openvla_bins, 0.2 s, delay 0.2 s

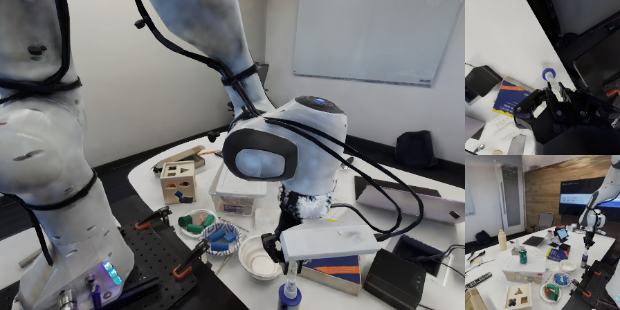R 123 233 470, 1 89 45, -100 5 -8, 24. Camera 646, -2 -89 -45

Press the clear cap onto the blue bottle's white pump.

127 135 131 128 128 128 2
